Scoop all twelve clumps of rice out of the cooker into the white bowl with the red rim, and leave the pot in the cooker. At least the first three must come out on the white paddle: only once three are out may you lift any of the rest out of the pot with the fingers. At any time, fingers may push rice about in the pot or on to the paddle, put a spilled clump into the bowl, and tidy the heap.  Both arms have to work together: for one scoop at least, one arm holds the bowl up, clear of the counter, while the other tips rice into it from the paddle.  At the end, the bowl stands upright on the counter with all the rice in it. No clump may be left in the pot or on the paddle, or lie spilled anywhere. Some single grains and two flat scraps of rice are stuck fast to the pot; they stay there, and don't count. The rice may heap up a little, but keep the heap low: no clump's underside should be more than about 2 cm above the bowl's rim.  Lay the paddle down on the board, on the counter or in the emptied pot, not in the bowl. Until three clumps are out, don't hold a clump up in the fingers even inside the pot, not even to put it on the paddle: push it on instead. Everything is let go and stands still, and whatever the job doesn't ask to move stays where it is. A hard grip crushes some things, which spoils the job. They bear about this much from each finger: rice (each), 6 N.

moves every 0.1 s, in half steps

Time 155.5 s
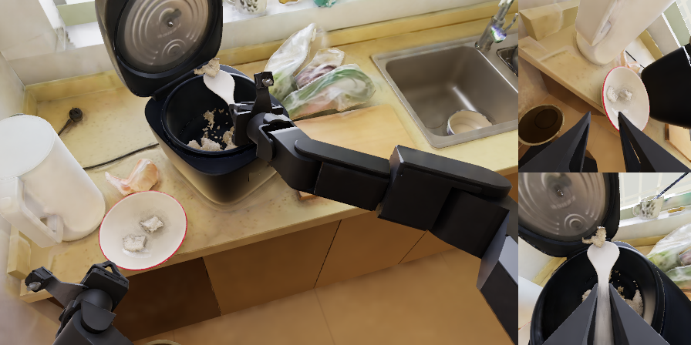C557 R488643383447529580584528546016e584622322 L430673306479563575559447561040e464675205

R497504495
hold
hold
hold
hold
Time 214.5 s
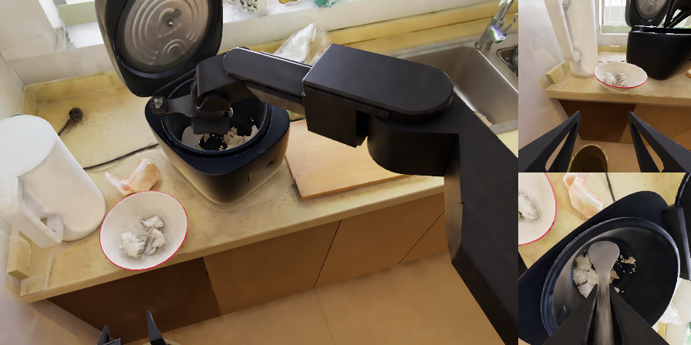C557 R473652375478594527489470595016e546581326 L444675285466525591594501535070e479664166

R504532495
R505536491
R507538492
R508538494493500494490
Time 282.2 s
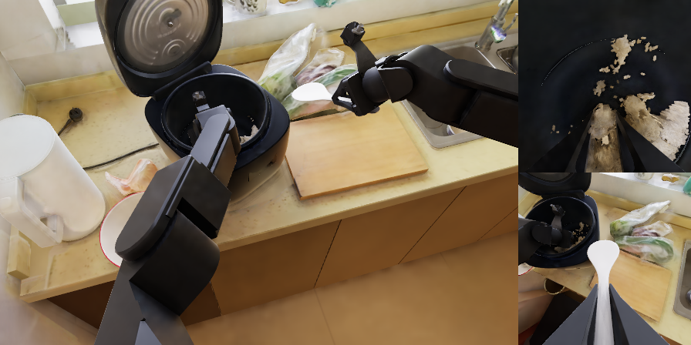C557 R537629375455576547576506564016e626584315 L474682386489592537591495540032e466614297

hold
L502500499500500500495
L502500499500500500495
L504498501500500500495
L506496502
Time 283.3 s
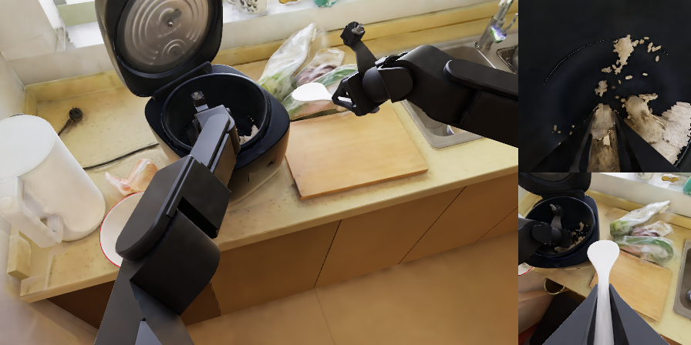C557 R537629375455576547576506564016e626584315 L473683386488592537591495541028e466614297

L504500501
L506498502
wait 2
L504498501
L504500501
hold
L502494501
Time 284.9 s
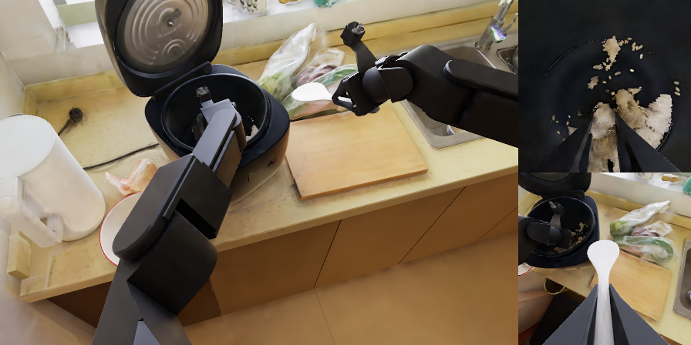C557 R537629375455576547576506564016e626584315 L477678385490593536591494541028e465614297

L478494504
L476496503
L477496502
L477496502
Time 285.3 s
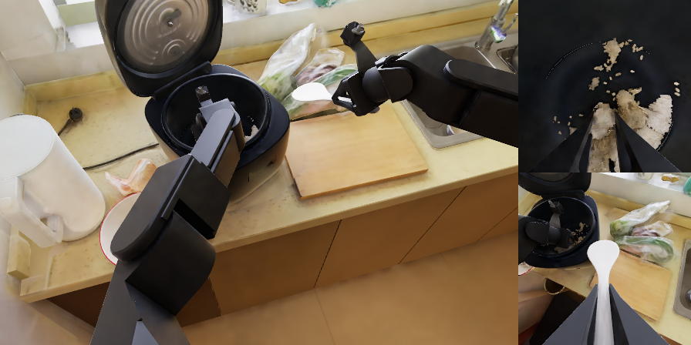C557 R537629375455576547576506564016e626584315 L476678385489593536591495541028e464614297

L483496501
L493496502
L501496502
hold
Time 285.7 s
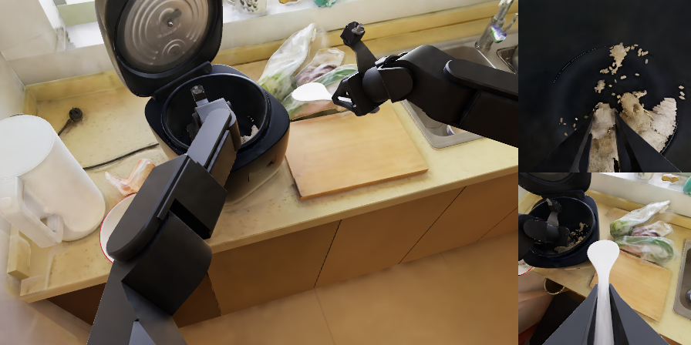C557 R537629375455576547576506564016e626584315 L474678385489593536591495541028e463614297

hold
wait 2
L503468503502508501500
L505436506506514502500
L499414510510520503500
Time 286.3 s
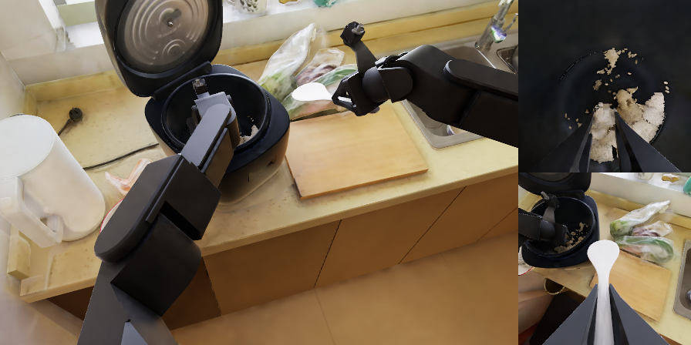C557 R537629375455576547576506564016e626584315 L475671385490592538593496535028e458613296

L502410509510520503500
L505412497509522505500
L510412486509526505500
L505412474511528505500
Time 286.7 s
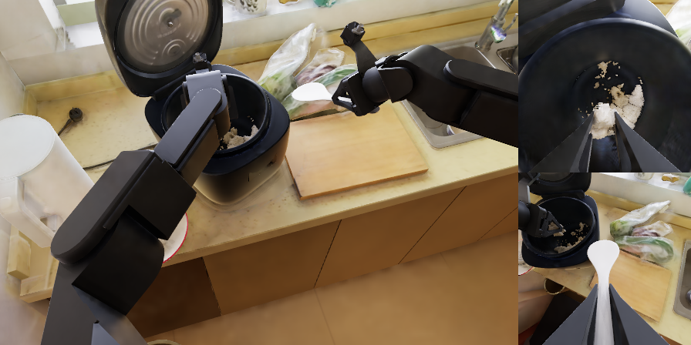C557 R537629375455576547576506564016e626584315 L475654384493590543598497520028e447608294

L504412466513528506500
L508414459513530504500
L511414455512530503500
L508446471508518502500
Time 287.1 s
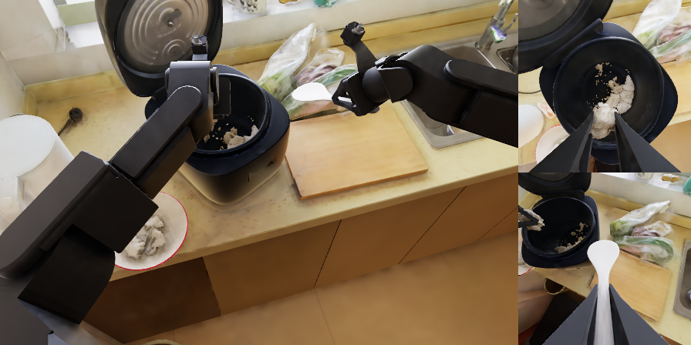C557 R537629375455576547576506564016e626584315 L475638376499587550600500503028e435605289

L507478492504508501500
L507504498
L502508499
L502506499
L502506499
L502506499
L502504501
hold
L504502499e501506498
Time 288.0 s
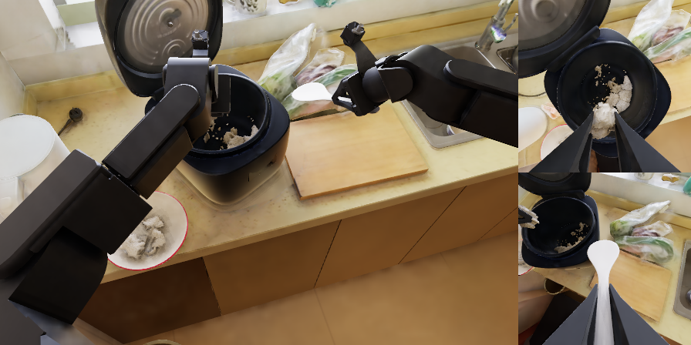C557 R537629375455576547576506564016e626584315 L476636376499586551600501500028e433603289

L513500498504504495500e499520496
L528498496509512490500e501540490
L541496489512516487500e503564482
L544488484516518482500e505578474
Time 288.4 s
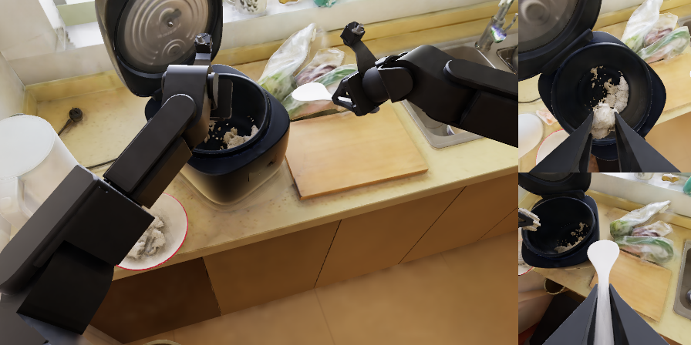C557 R537629375455576547576506564016e626584315 L478637375506583556600497493028e433612286

L543480481521518479500e509590467
L529474477525514478500e516600459
L510472474527510479500e519608449
L480472469528504481500e524610438
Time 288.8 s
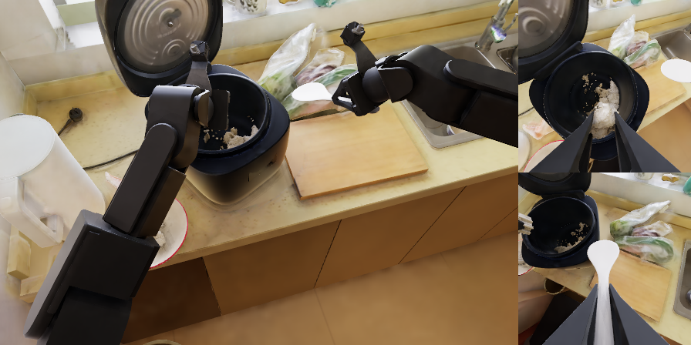C557 R537629375455576547576506564016e626584315 L479633371519571568598490483028e435631276

L450478463527496485500e527608429
L424488453526488489500e529604421
L406502444523482494500e533598414
L392514433519476499500e536590411
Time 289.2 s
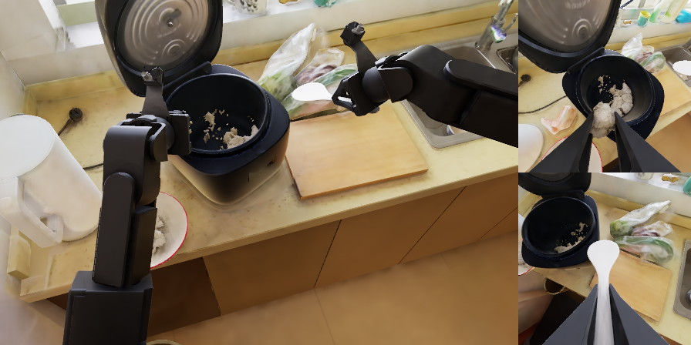C557 R537629375455576547576506564016e626584315 L461634362512560579599492491028e440651261

L388522426514474502500e540578412
L392526421511474505500e538566417
L402526422507474506500e536552427
L421524429503478505500e532540439
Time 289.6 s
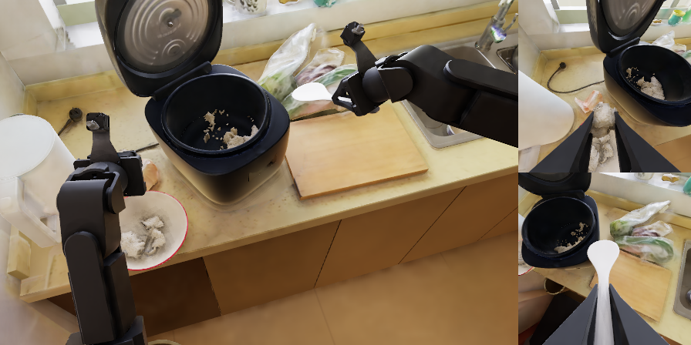C557 R537629375455576547576506564016e626584315 L439641347494557582600499508028e445663246

L441516443501484504500e527528456
L467508463501490502500e520518475
L490500485502494499500e512508489
L503498497
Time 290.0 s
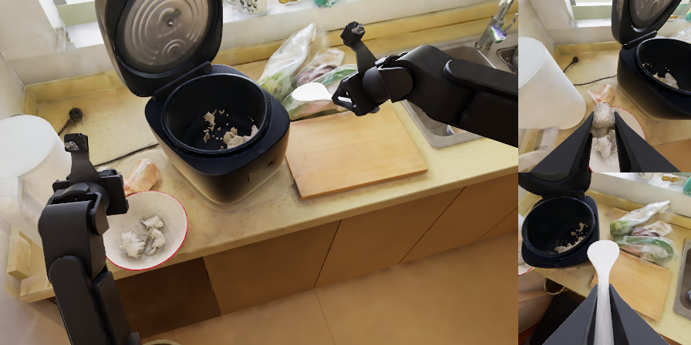C557 R537629375455576547576506564016e626584315 L433644341488557581599501514028e448666240

L506496500
L506496500
L506496500
L506496500
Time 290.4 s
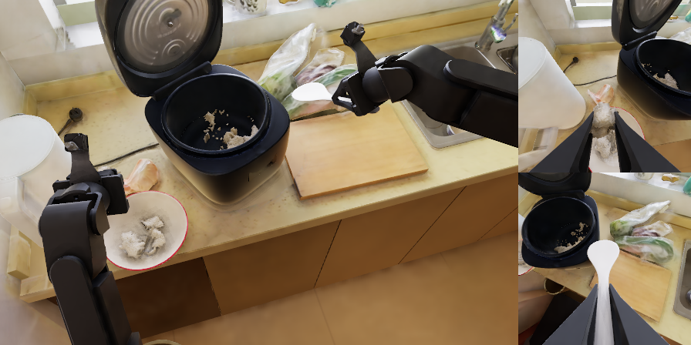C557 R537629375455576547576506564016e626584315 L433643341488557581599501514028e448666240

L504498499
hold
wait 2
L500530500494500498500
L497560503486500498500
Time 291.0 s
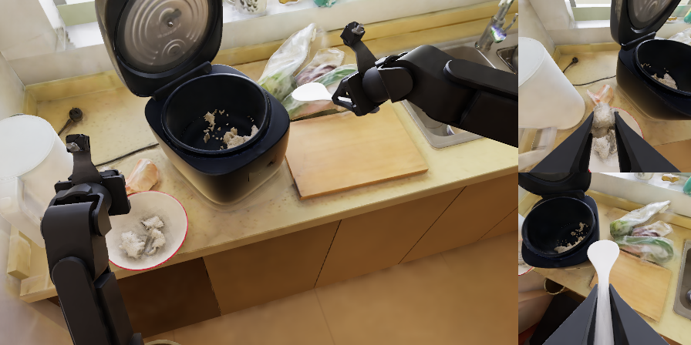C557 R537629375455576547576506564016e626584315 L433643341488556582599501514028e449666240

L499566504484500497500
L498574506480500496500
L500578506480502496500
L504570507482502497500
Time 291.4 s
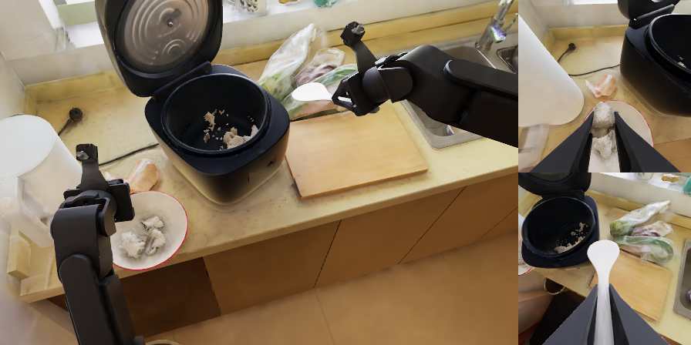C557 R537629375455576547576506564016e626584315 L432656341488565575599500515028e449667239

L503576505480502496500
L502580507480502496500
L500572506482502497500
L503566503484502497500
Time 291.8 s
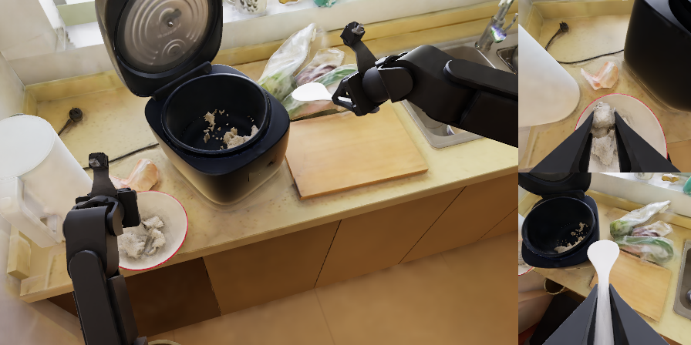C557 R537629375455576547576506564016e626584315 L432668342490572568599500515028e449667238

L501560502488500499500
L501560502488500499500
L504544499490502497500e488498497
L504536499494502498500e489498495
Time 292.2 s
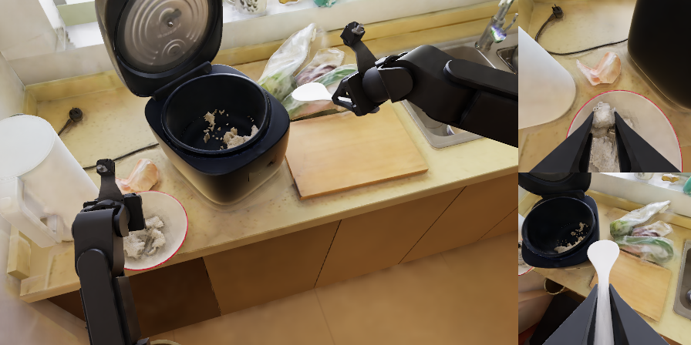C557 R537629375455576547576506564016e626584315 L433675343490575565599500515028e449667238

L500532500
L491538495494500500500
L492530493494500500500
L491526495
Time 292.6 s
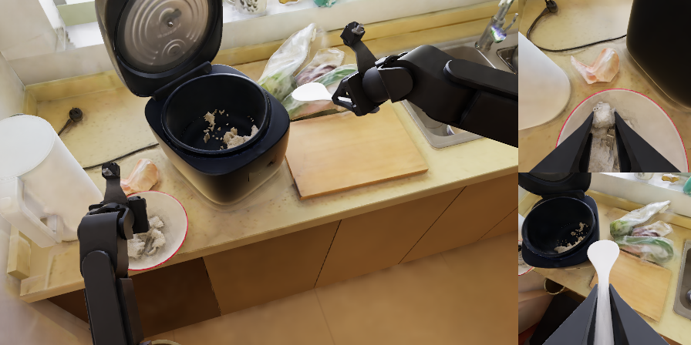C557 R537629375455576547576506564016e626584315 L434679343491575565599499514028e449667237

L493524496
L493528496
L493530494
L493528496
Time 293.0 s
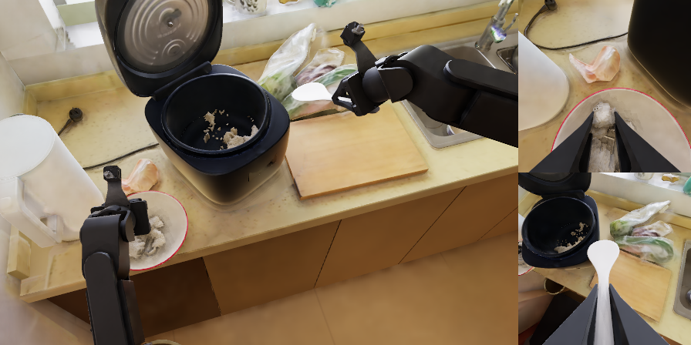C557 R537629375455576547576506564016e626584315 L434681343491575565599499515028e449668237

L493522496
L493516496
L493512496
L493512496
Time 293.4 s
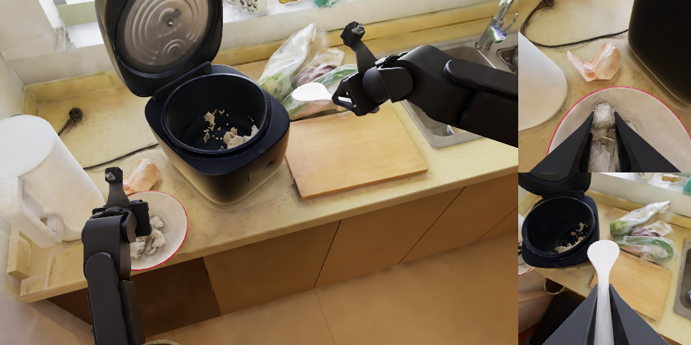C557 R537629375455576547576506564016e626584315 L434683343492576565599499514028e449668237

L491510495
L491504495
L492502498
hold
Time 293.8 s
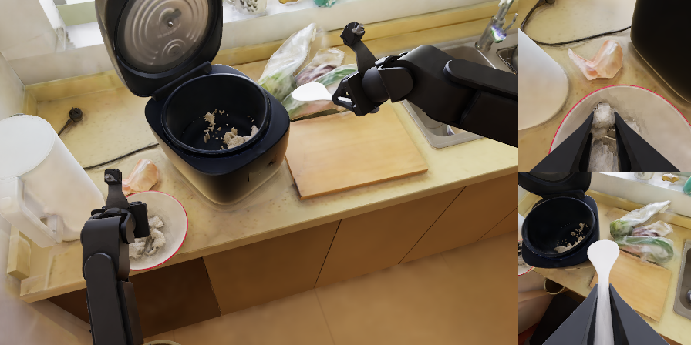C557 R537629375455576547576506564016e626584315 L433684343491576564599499515028e449667236

hold
hold
hold
L498498499500500500518
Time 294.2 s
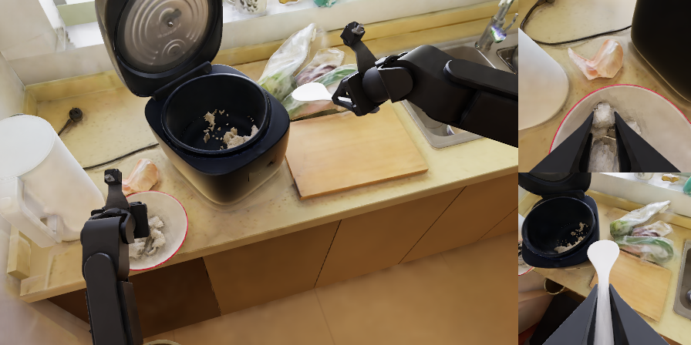C557 R537629375455576547576506564016e626584315 L433684342491577564599500514031e449667236

L500498500500500500518
L500498500502500501512
hold
hold
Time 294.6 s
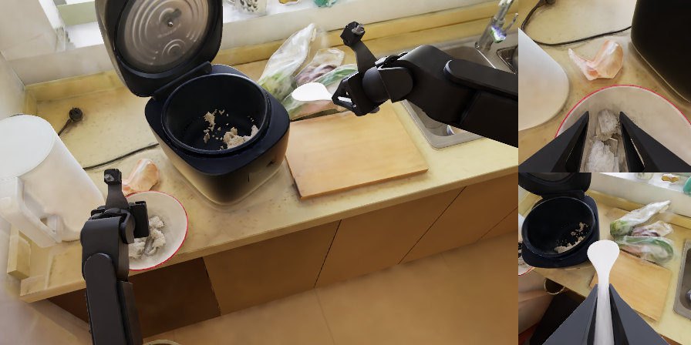C557 R537629375455576547576506564016e626584315 L433684343491576564599500514045e449667236

hold
hold
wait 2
L500478500
L499458502
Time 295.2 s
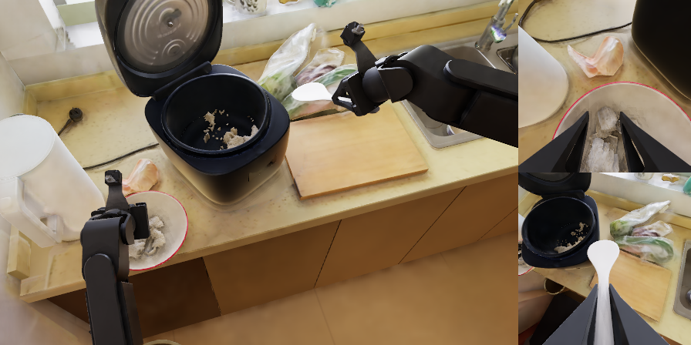C557 R537629375455576547576506564016e626584315 L433684341491578562599500514045e449667236

L499430504506500502500
L498416501512500501500
L502396492524500503500
L502390478532498505500
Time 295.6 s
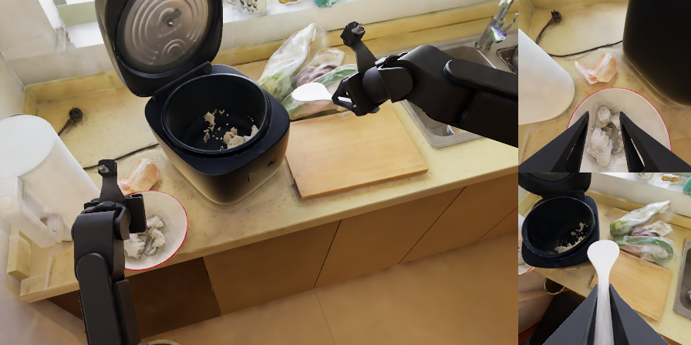C557 R537629375455576547576506564016e626584315 L434669340490573568599500513045e449668236

L504390466536498506500
L507400460534498504500
L507396462534500504500
L505392462534498506500
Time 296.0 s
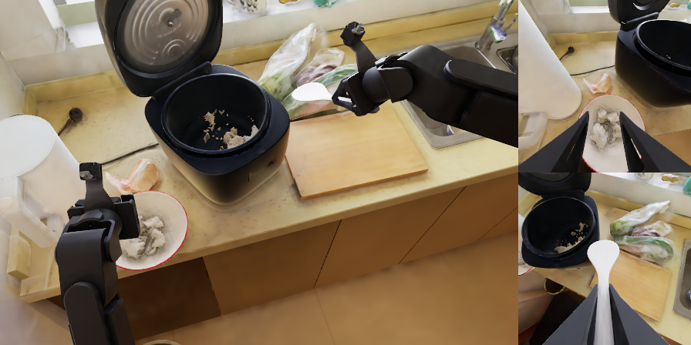C557 R537629375455576547576506564016e626584315 L436651333489556582599500513045e450670230

L501430475522498504500
L497468489510498501500
L497492497
L494498498
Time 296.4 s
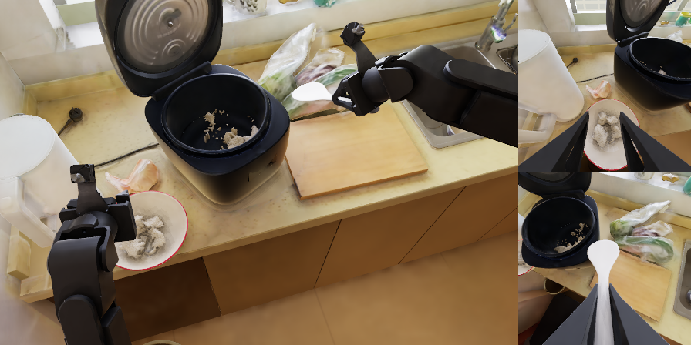C557 R537629375455576547576506564016e626584315 L437645331488551585599501514045e451670229

L494498498
L496498499
hold
hold
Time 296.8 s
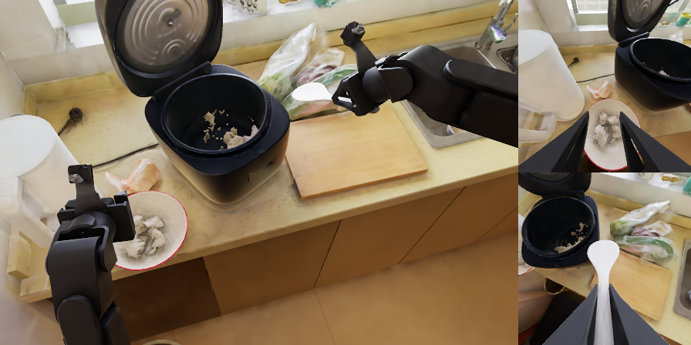C557 R537629375455576547576506564016e625583315 L436645331487550585599501514045e451670228

hold
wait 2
R466484480492500491490 L511506468504498501526
R431466459484500485490 L519512435506496502526
R385440446485492485490 L527520414506496500515
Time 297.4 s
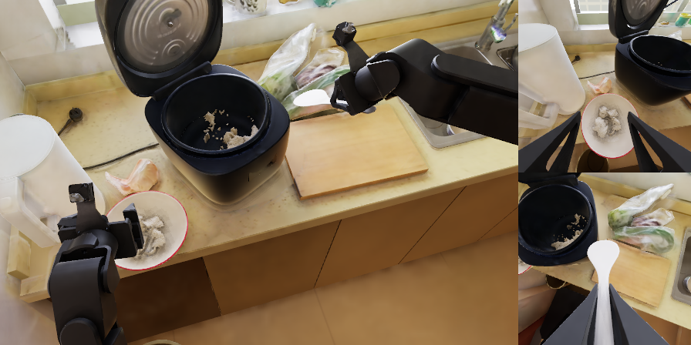C557 R533628372464584541580505560016e619581319 L438648323486548586599501516069e454672219

R372434438485488487490 L528512419508496500500
R389454445484490485490e394464542 L530508419508496500500
R397466452484494483490e390466535 L530512419508496500500
R391476460486494483490 L525520420510494501500
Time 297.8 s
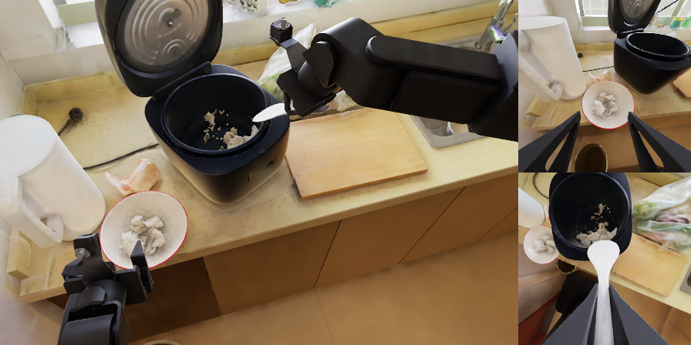C557 R512621359473592526577505564016e598574327 L442651307483543589598501519070e462673200

R385474465489490482490 L523526421510492503500
R391486466487492482490 L516544430508490500500
R393492467487494482490 L511556439512490501500
R392490469487494482490e366448488 L505572447510488501500
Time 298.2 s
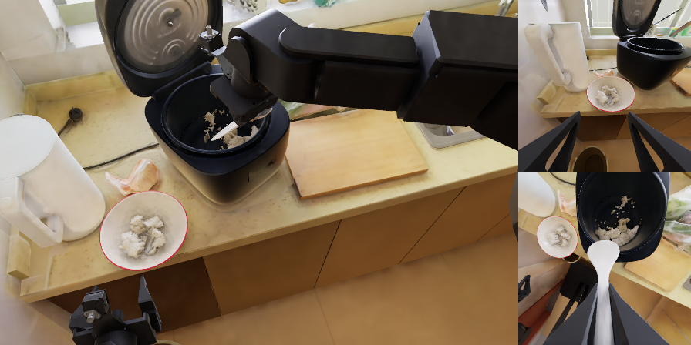C557 R491620350484598513573503569016e575568329 L445657294476531592597502525070e473670179

R392488471489494482490e361444476 L502590451506486500500
R435484494499498489490 L498598456507486498500
R476490503 L498600456507486498500e532472447
R509496513e500478494 L498572472499490498500e511484470
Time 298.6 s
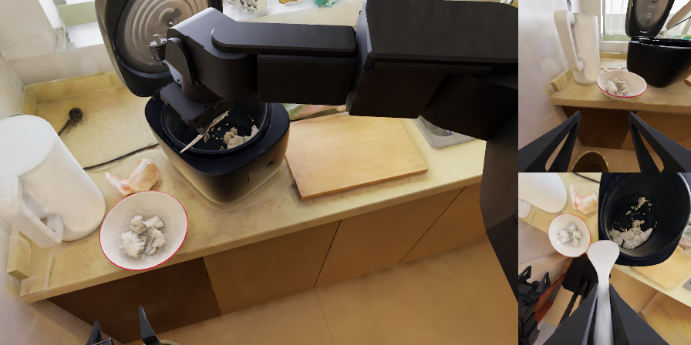C557 R479619346489599508571502571016e559562327 L442671284465522591593501536070e482665167

R509498511e500478494 L512546493491502495500
R508490515505502497490 L508510507
R505488512 L506504508
R502492507 L506504508
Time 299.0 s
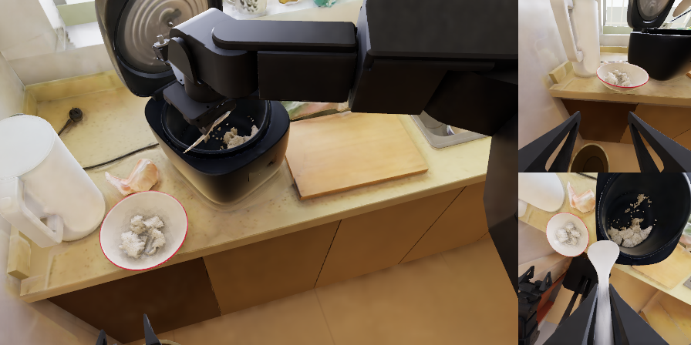C557 R480619347490599509571501570016e559560326 L443674283466524591594500535070e483664166

R501492504 L506504508
R501496502 L503504505
L501504502
hold
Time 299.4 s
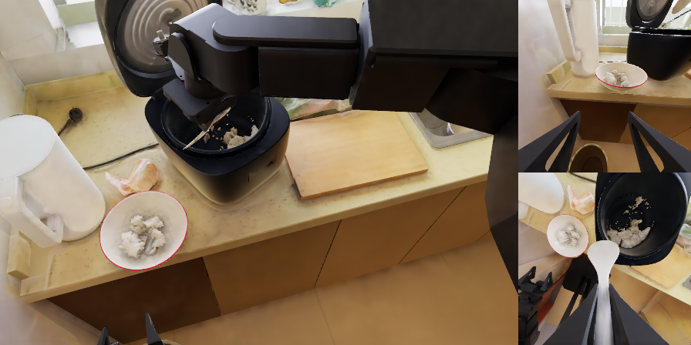C557 R480618348490599510571500570016e559560326 L444674284466524591594500535070e483664166

hold
hold
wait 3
R517508507514466502490
R533516516530432503490
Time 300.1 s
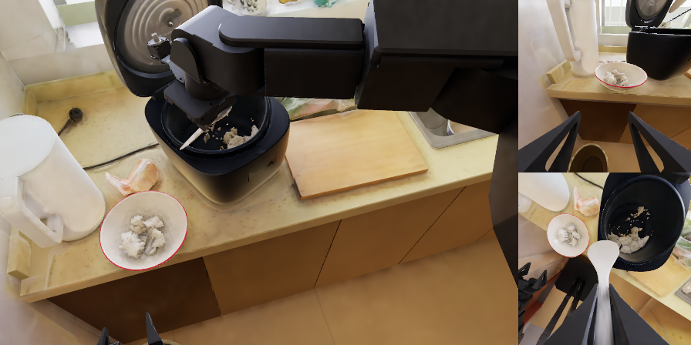C557 R481618349486598515558496581016e562559326 L444675284466524591594500534070e482664166

R552522521534426497490
R543522519531426492490
R524514517532424489490
R520506525531424486490
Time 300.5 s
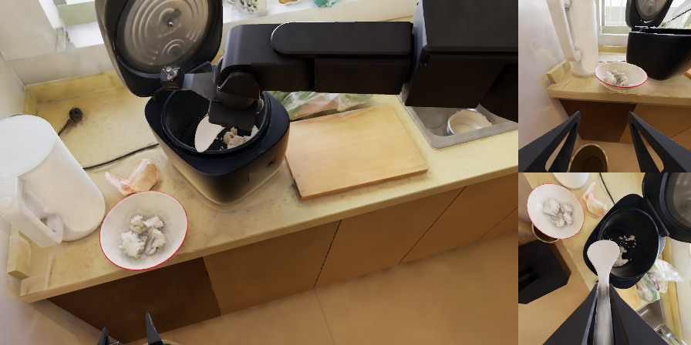C557 R488622353477593528502472596016e573558327 L444675284467524591594500534070e482664166

R515500535528428483490
R511494547526434481490
R499488554524436476490
R486484550519434472490
